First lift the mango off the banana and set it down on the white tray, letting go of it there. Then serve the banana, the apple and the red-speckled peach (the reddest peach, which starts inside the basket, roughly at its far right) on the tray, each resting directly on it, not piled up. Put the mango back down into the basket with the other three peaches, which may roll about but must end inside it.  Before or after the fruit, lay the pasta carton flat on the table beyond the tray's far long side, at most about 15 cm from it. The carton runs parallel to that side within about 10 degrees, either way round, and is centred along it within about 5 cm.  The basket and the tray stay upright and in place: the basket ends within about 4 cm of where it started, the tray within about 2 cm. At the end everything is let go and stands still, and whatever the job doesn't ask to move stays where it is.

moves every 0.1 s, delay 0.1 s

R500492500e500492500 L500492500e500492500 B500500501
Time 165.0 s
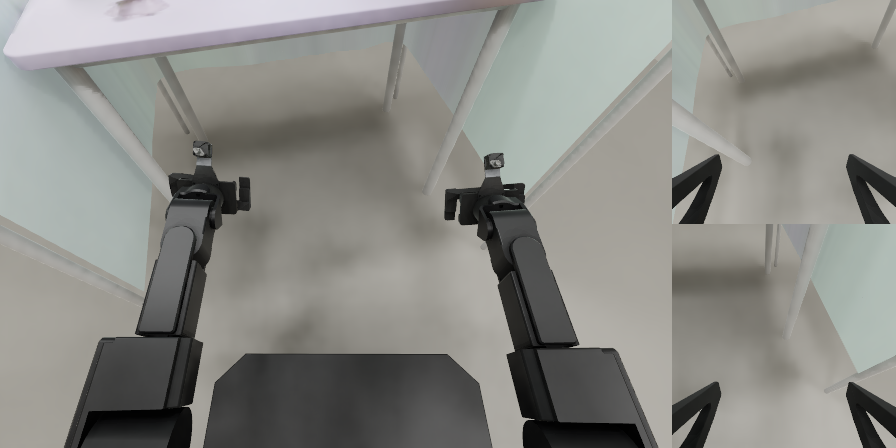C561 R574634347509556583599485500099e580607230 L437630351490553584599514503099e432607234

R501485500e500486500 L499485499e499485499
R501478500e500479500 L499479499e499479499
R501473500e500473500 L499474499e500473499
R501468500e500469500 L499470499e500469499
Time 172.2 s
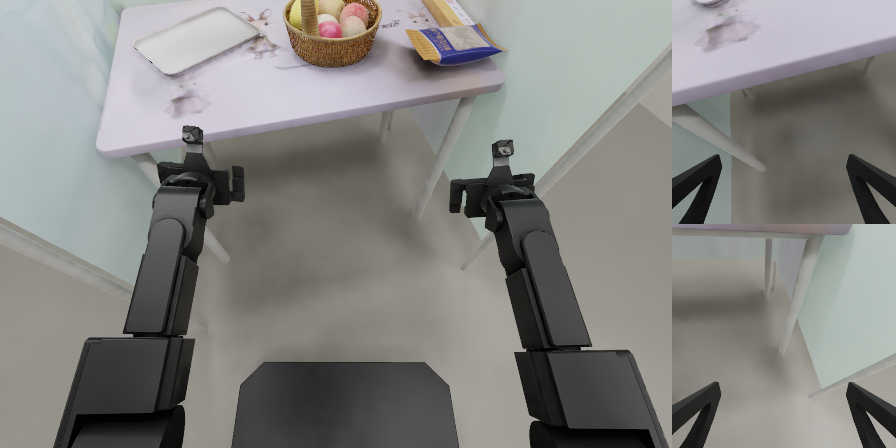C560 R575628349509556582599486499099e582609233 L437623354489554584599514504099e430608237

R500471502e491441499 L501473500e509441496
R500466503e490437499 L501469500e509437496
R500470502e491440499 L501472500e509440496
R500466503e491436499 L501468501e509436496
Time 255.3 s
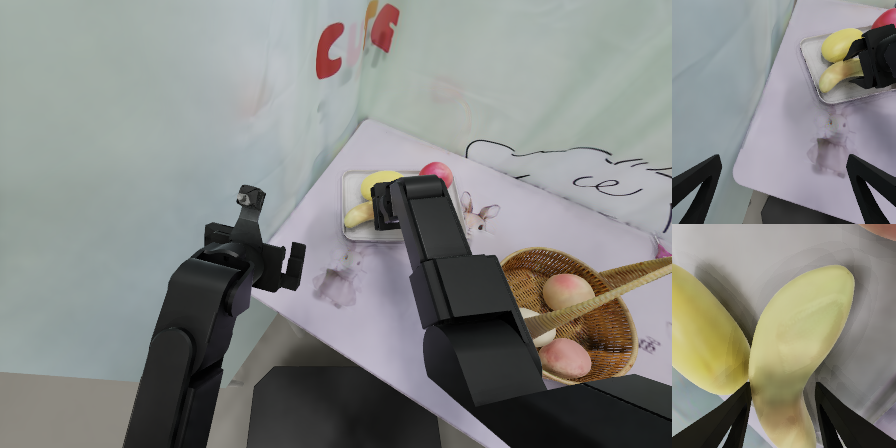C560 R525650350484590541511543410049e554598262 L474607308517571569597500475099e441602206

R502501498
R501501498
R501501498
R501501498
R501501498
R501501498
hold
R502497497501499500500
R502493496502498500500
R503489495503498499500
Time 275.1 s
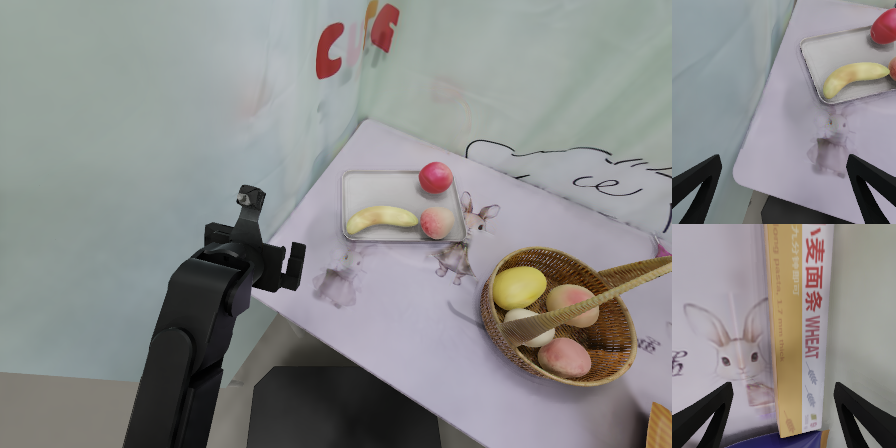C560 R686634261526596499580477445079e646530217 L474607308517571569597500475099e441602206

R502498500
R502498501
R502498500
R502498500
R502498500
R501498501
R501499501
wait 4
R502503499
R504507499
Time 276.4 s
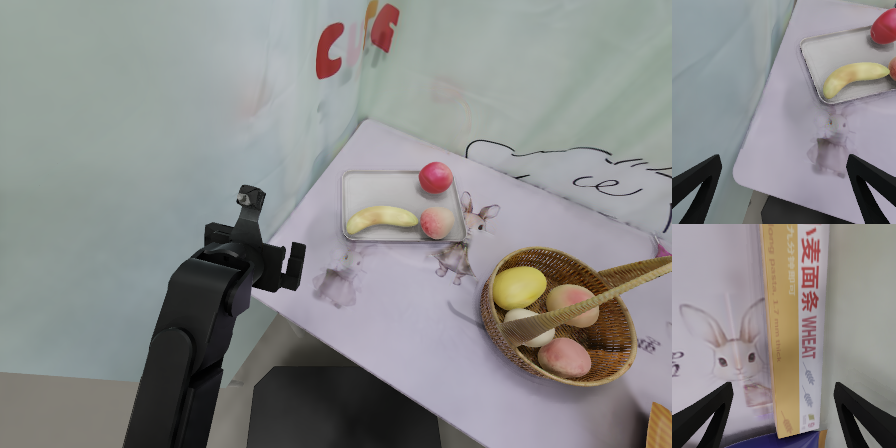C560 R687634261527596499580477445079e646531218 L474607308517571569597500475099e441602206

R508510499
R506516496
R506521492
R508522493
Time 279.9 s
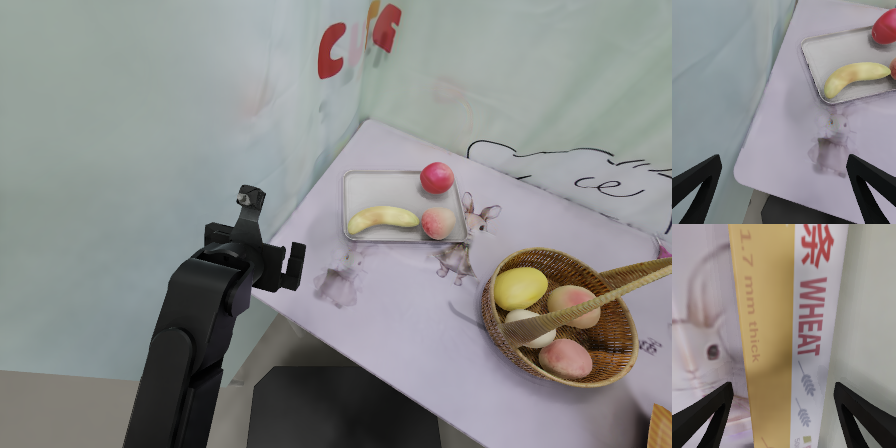C560 R687649247528595488580470449079e643542217 L474607308517571569597500475099e441602206

R488504484497501501500
R491503490499501502500
R493503492499502502500
R495501495
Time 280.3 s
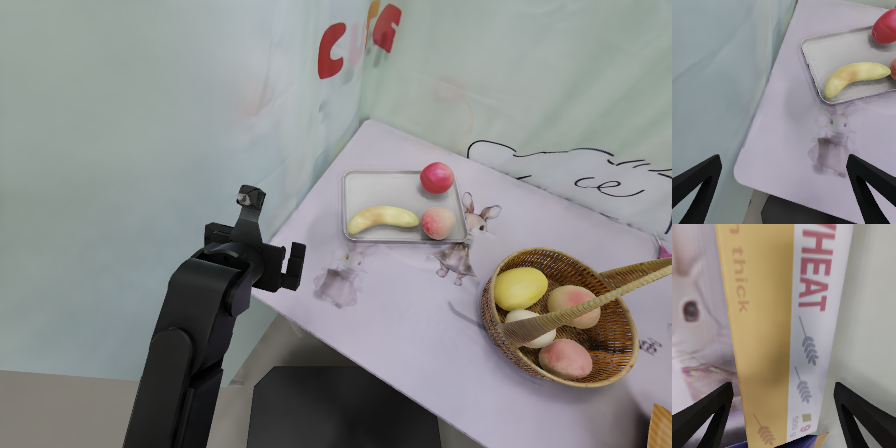C560 R684651240527594482580467450079e643541214 L474607308517571569597500475099e441602206

R496501500
R496501501
R497501502
R497501502
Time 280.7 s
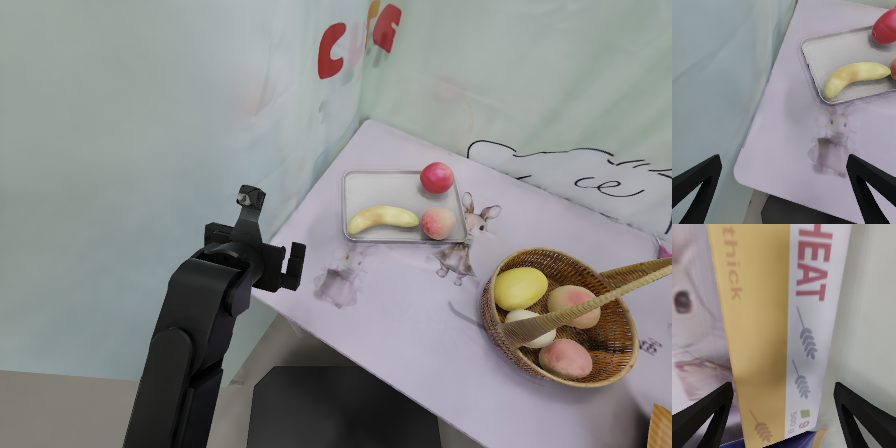C560 R684651239527594482580467450079e643541214 L474607308517571569597500475099e441602206

R497501503
R497500502
R498500503
R498500502
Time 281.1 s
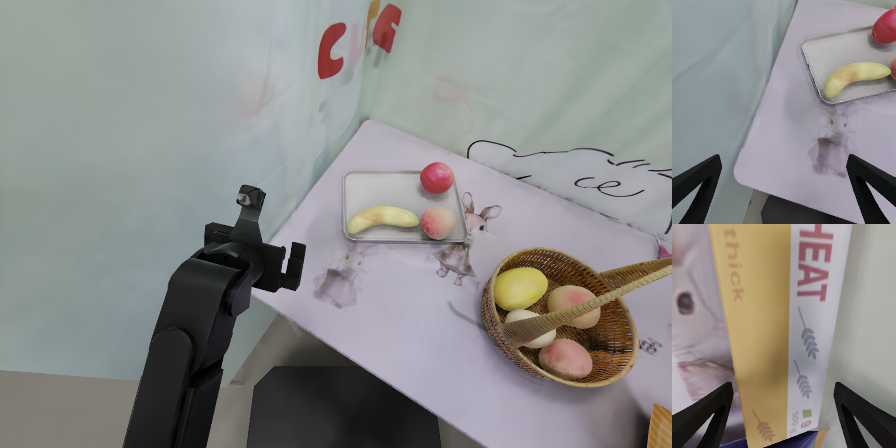C560 R683651240527595482580468449079e643541214 L474607308517571569597500475099e441602206

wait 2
R500501499
R501503497
R502505496
R501507496
R501508497
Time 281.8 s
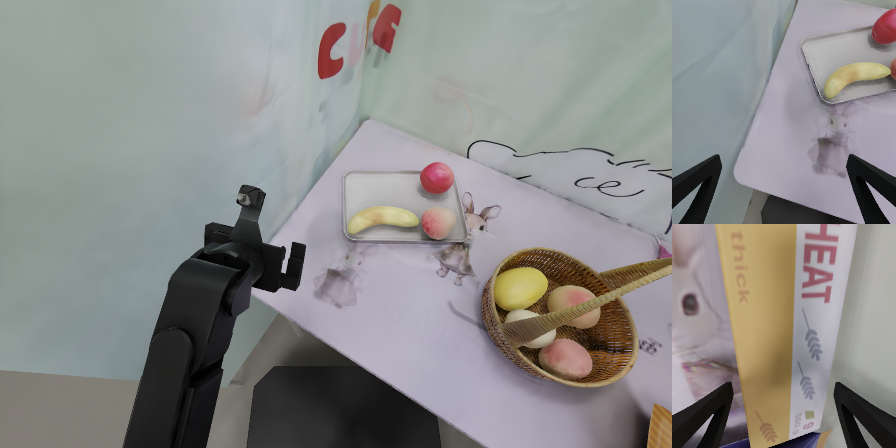C560 R683651240526595483580469449079e643541214 L474607308517571569597500475099e441602206

R501508497
R502505496
R501503495
R498502498499502499500
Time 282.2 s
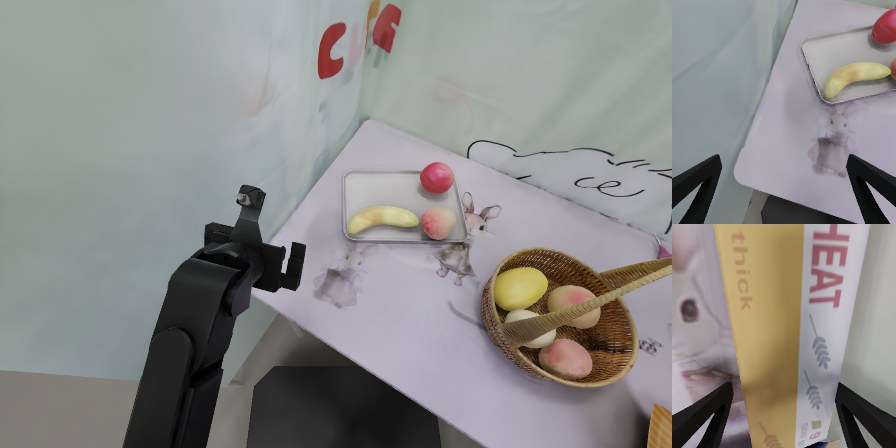C560 R683653240526595483580469448079e642544214 L474607308517571569597500475099e441602206

R495502501499504499500
R490503507499505500500
R487503511500505501500
R485503515501505501500
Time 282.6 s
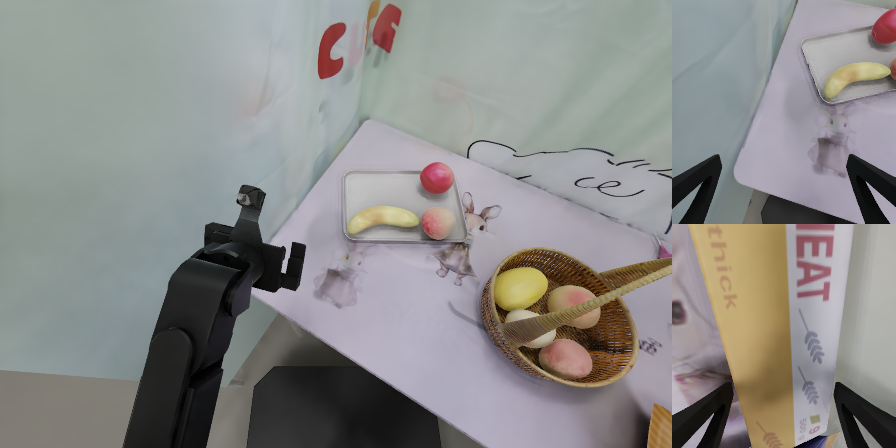C560 R683653240527594479575466444079e642544215 L474607308517571569597500475099e441602206

R485503515501505501500
R482505518502505502500
R482505518503505502500
R482505516502506502500
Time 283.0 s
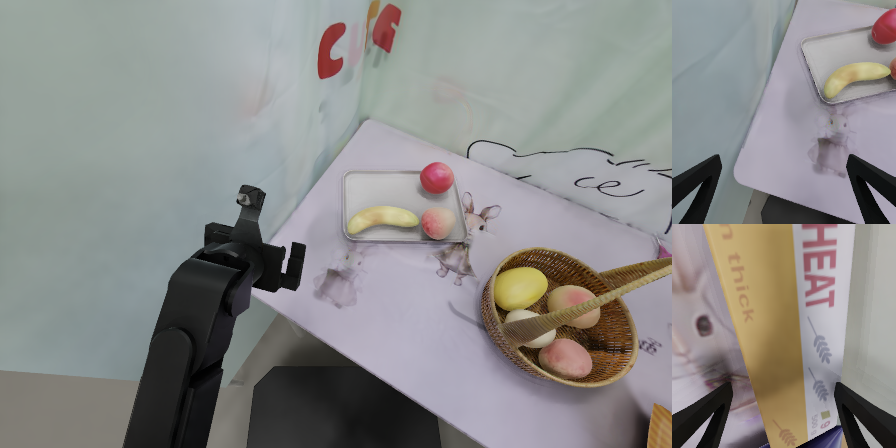C560 R680652244526594476569465437080e642546216 L474607308517571569597500475099e441602206

R482505515501506503500
R484505516502505503500
R485505515502504502500
R488501510
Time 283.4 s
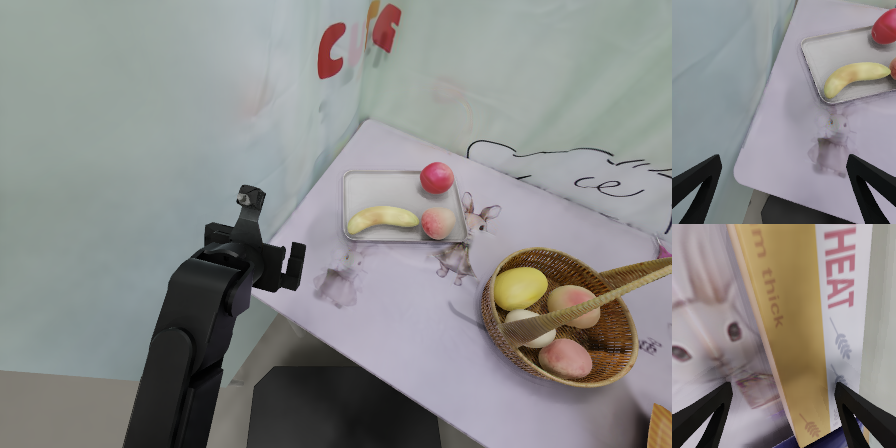C560 R677652249524594475563466430080e641548217 L474607308517571569597500475099e441602206

R490496508
R494487508
R498481508
R512477515504498499500
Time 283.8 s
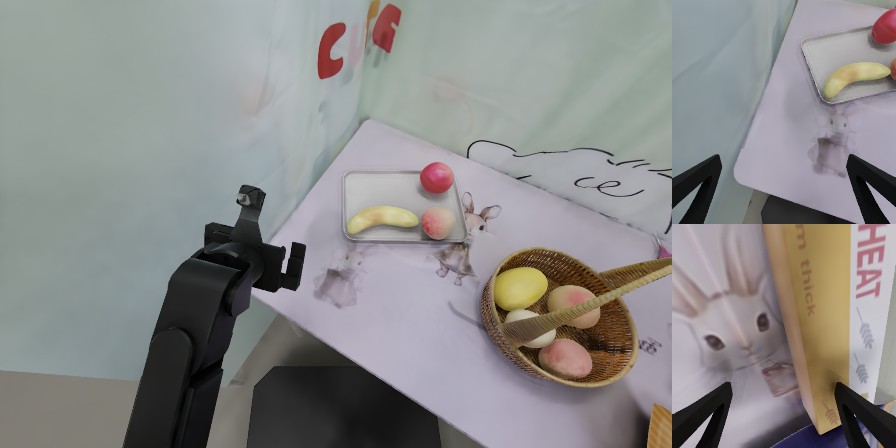C560 R672650252520595476564469430081e641547217 L474607308517571569597500475099e441602206

R523476523507499498500
R529484524509500498500
R532491524510500497500
R531495519508502497505
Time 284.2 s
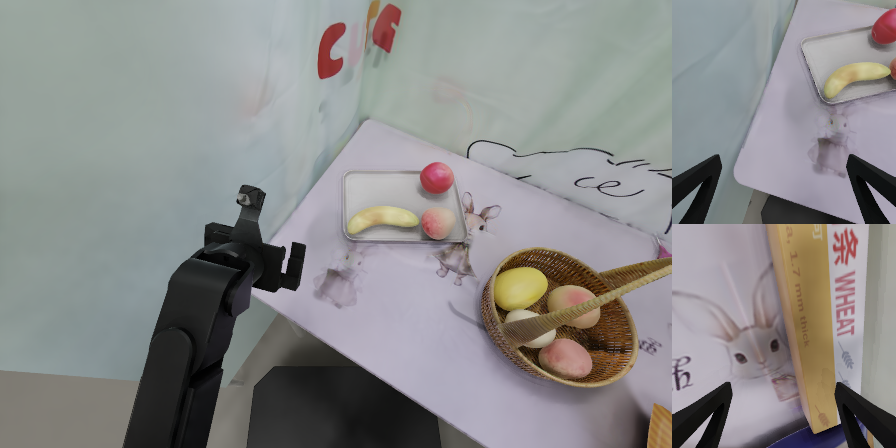C560 R680644262522597489566477429081e643544219 L474607308517571569597500475099e441602206

R526497514506502498505
R517499505503502498500e497507502
R508502497e497506499
R500504496
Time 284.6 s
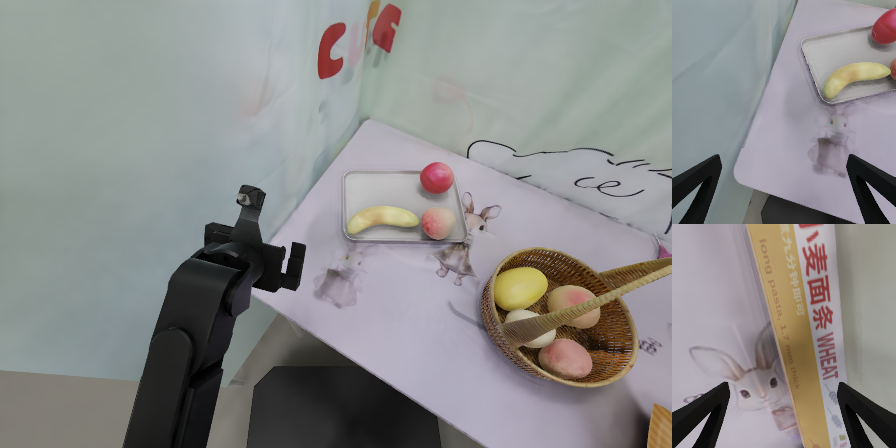C560 R687642267524597494565480427084e642545221 L474607308517571569597500475099e441602206

R500502496
R502501497
R502500498
R502501497
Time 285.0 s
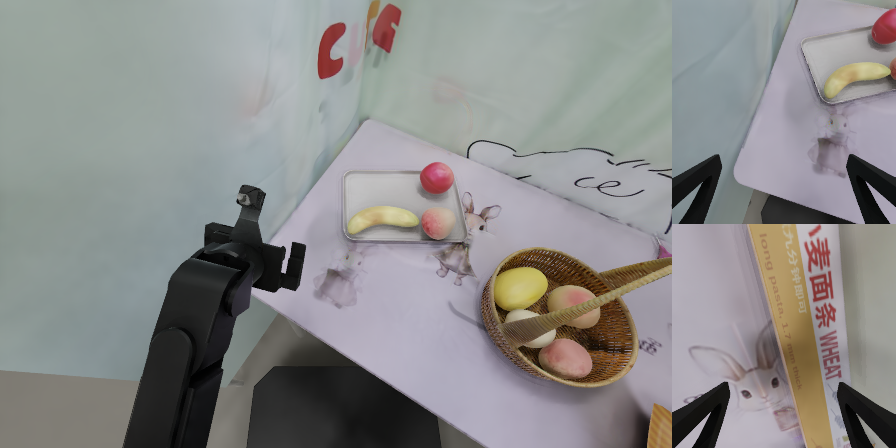C560 R687642267523597494565480426084e642546220 L474607308517571569597500475099e441602206

R501501498
hold
hold
hold
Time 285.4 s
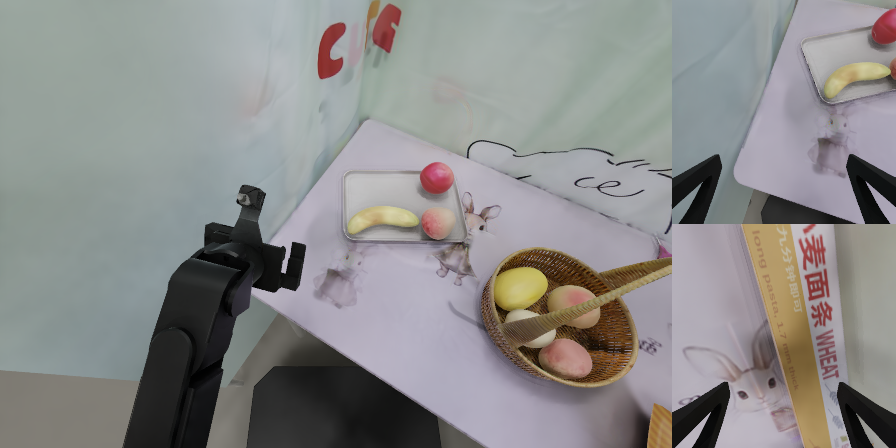C560 R687643266524597494564480426084e642546220 L474607308517571569597500475099e441602206

hold
R501500498500497500494
R501500495499495499494
R503499490498495499500
R502500488498494499500
R503500488498494498500
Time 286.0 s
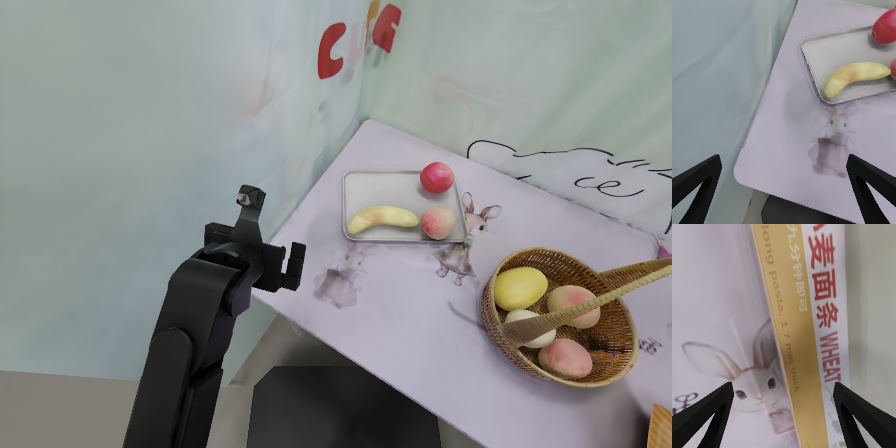C560 R687644265524597496568480430078e642546220 L474607308517571569597500475099e441602206

R504497490498494498500
R506496491498494498500
R506496492498493498500
R505497492498494499500
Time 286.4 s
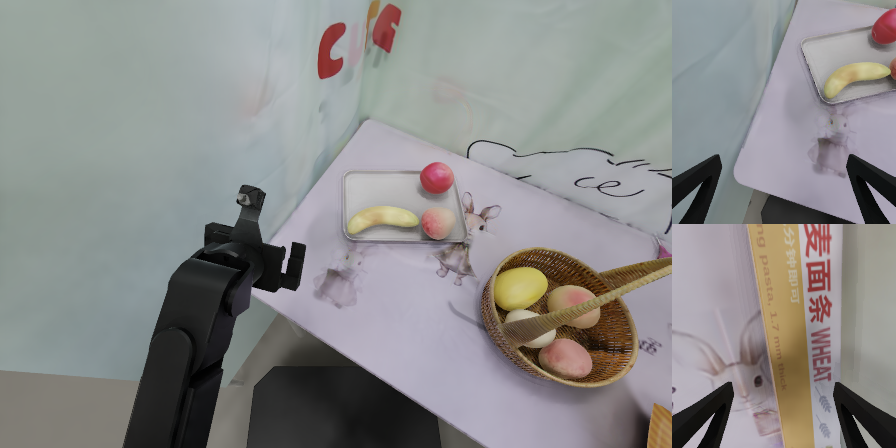C560 R688645262525597497573478435078e642545218 L474607308517571569597500475099e441602206

R505499490498495499500
R506499491498495498500
R507500488497496498500
R507501488497496498500
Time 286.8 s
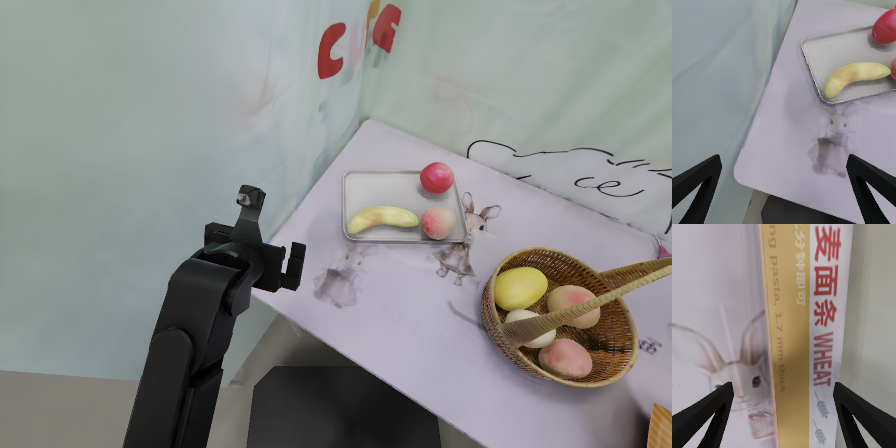C560 R688646261526597499578479441078e643544218 L474607308517571569597500475099e441602206

R508502488497496498500
R506503489497497498500
R506504491
R504505494
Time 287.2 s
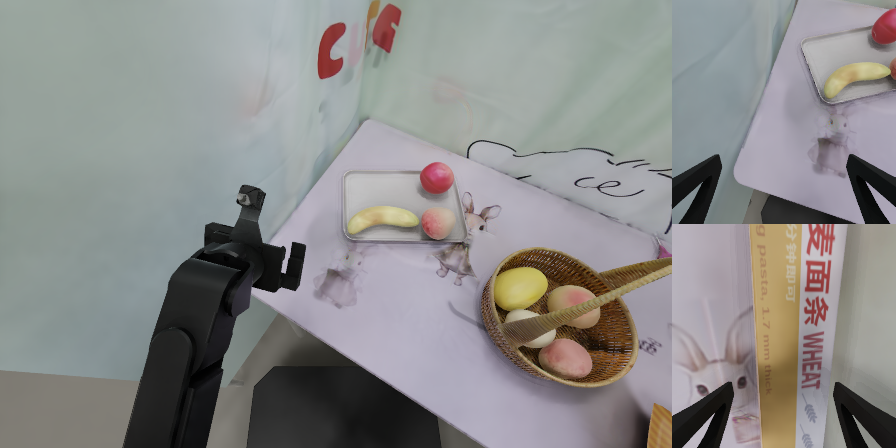C560 R690647258528596498580475445078e642545218 L474607308517571569597500475099e441602206

R505504497
R502507498
R502508497
R501507497
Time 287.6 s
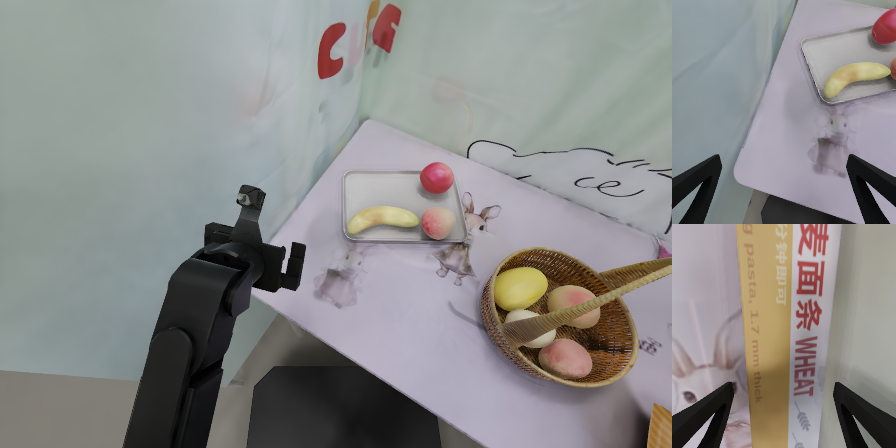C560 R692648258529596498580475445078e642546219 L474607308517571569597500475099e441602206

R502506497
R502506498
R501505498
R501505498
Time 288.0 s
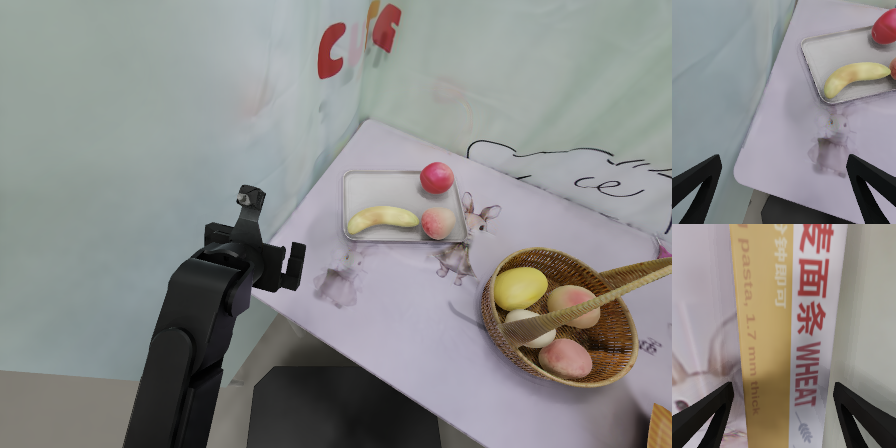C560 R692651258529596498579475445078e641549221 L474607308517571569597500475099e441602206

R502505498
R502506498
R501507497
R502507497
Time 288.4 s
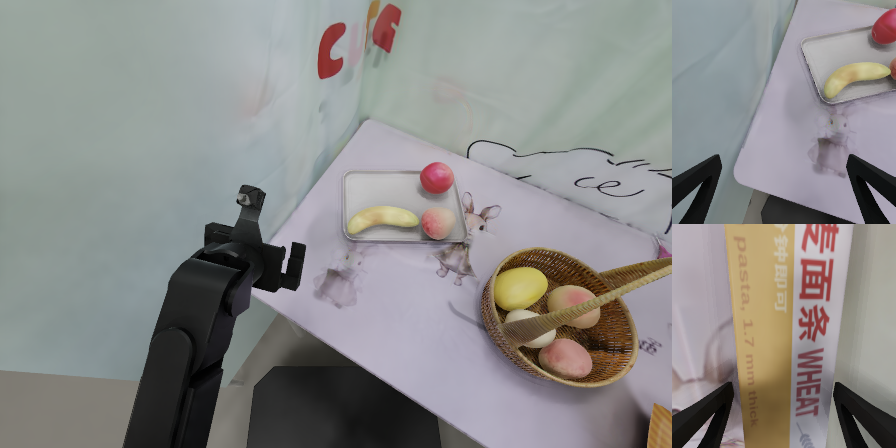C560 R693653258529596498580475445078e640551222 L474607308517571569597500475099e441602206

R501507498
R502504497
R501501497
R501500497
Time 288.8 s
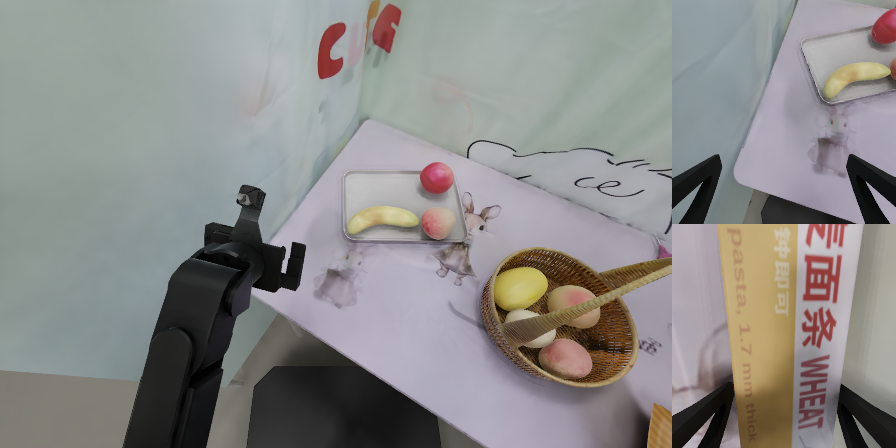C560 R693655258528596498580475445078e640552223 L474607308517571569597500475099e441602206

R501500497
R501500497
R501500497
R501500497
R500500500
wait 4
R499500500501500500468
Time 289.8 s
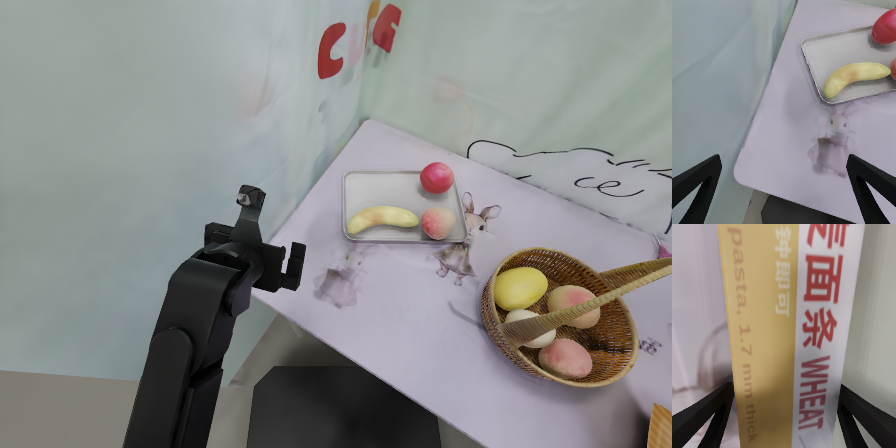C560 R693655258528596498580475445078e640552223 L474607308517571569597500475099e441602206

R499500500501500500468
R498500500500500501476
R499500501500500501475
R499500500500500500475
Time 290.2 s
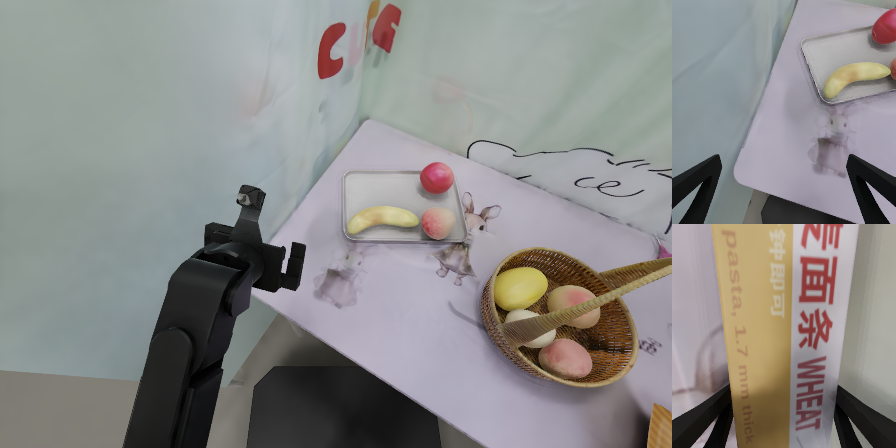C560 R694655258529596498579475445071e640552223 L474607308517571569597500475099e441602206

hold
R498501500
R498498501
R497495501
R497490504
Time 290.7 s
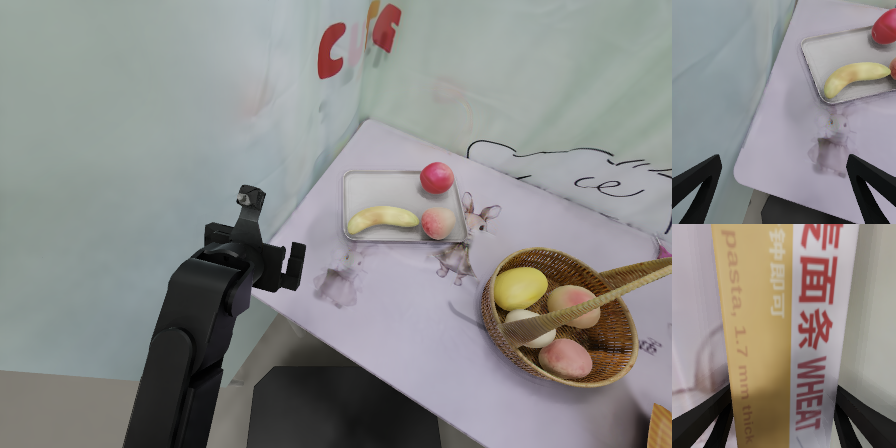C560 R694655258529596497579474444072e640552223 L474607308517571569597500475099e441602206

R496487505
R497483507
R500477511
R503472515
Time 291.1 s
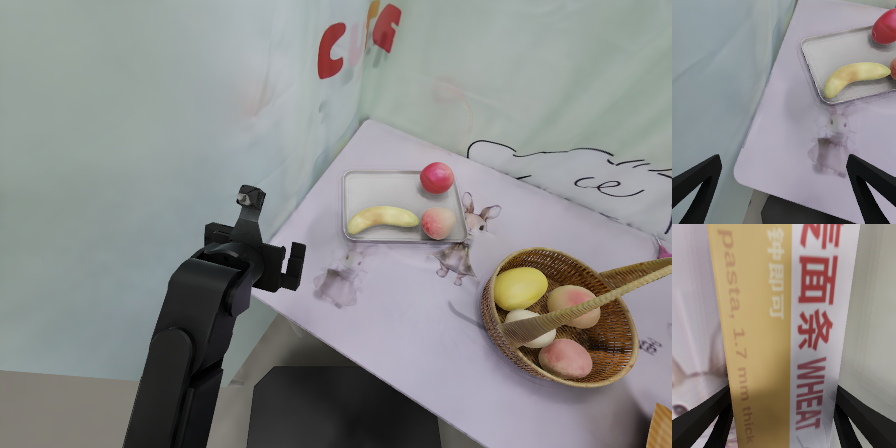C560 R689653258527596495580475445071e641550221 L474607308517571569597500475099e441602206

R505468518503499498490
R505469518503499498490
R504471517503499498490
R505479514503499498490
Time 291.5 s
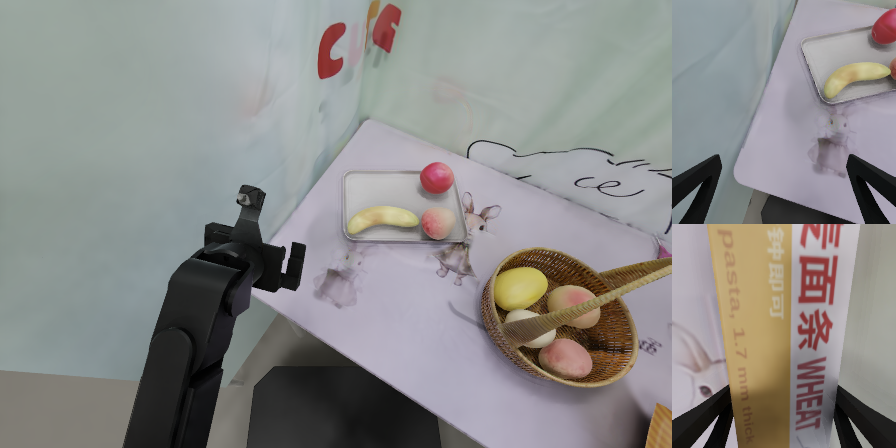C560 R688647260527596496579475444071e642546219 L474607308517571569597500475099e441602206

R506484511
R508487508
R508487508
R508487508
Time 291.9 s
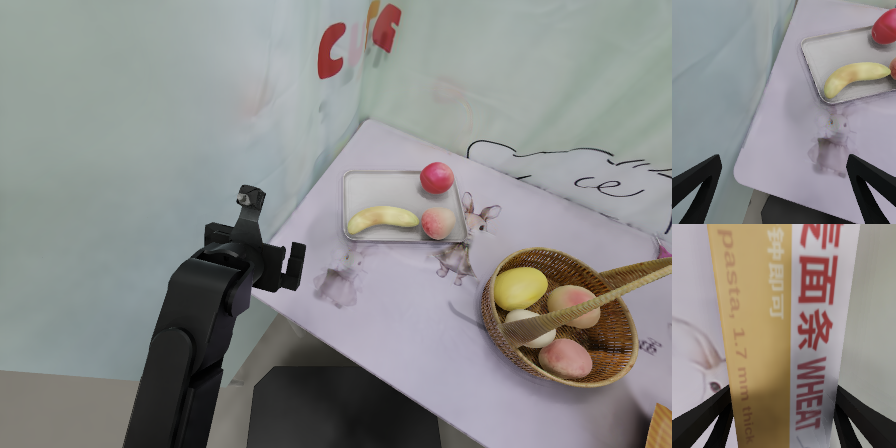C560 R687646261527596496580476445071e643544219 L474607308517571569597500475099e441602206

R508487508
R508488507
R505492504
R501497501
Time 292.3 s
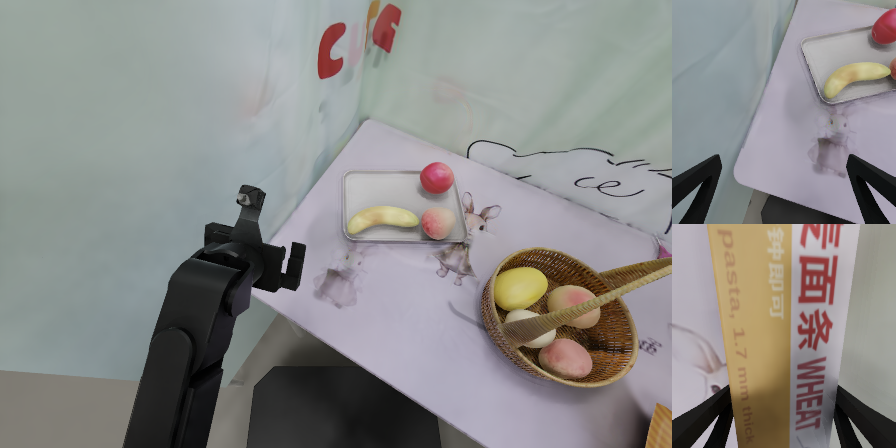C560 R690643263529596498580475445071e643543219 L474607308517571569597500475099e441602206

hold
hold
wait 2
R499489506498497501490
R497479513495494501490
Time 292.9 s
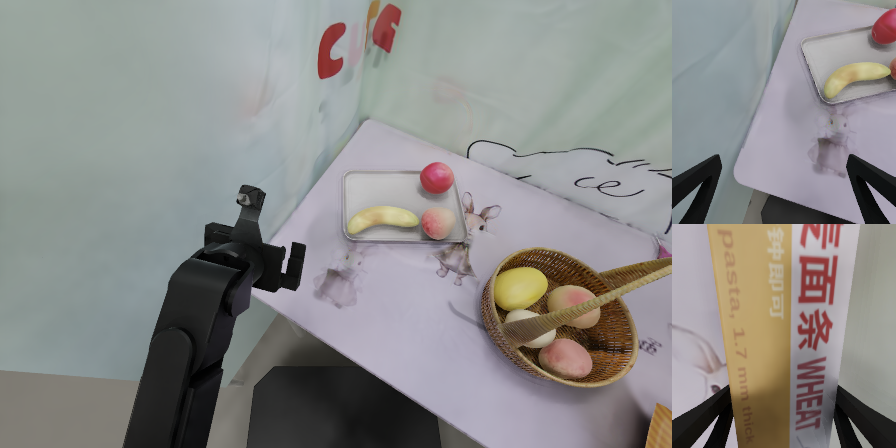C560 R689643263528596497580475445071e644541219 L474607308517571569597500475099e441602206

R496465525494490499490
R494459533493487498490
R483465544494482498490
R475474553496479499490
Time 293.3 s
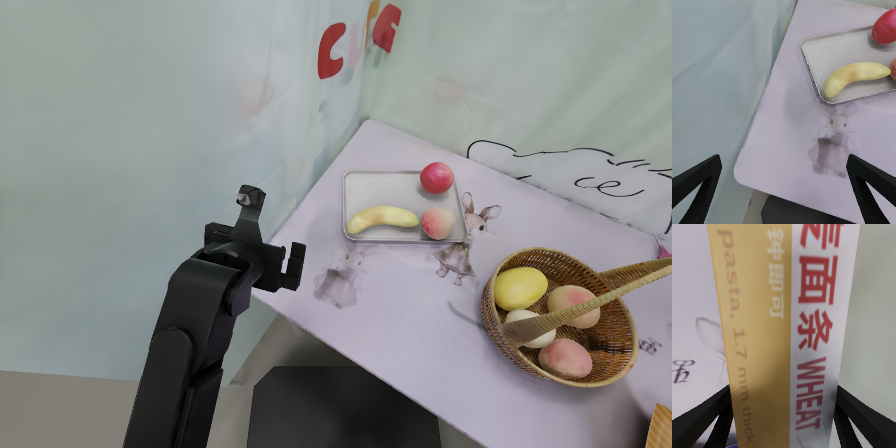C560 R687630271529595491586470458071e646534223 L474607308517571569597500475099e441602206

R465485553498477501490
R463490548500477501490
R462491542500476501490
R461491541501475501490
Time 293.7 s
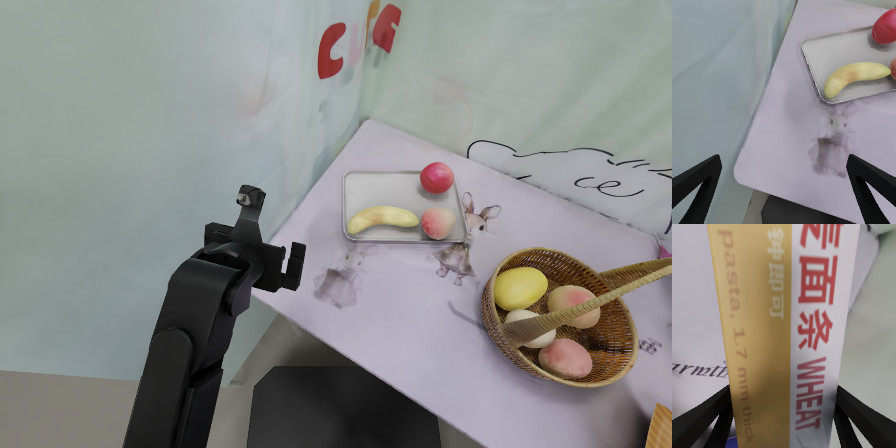C560 R674623291531595499595469492071e646533229 L474607308517571569597500475099e441602206

R461490542502475502490
R461489543503475503490
R462487543504476503490
R463486542505476503490
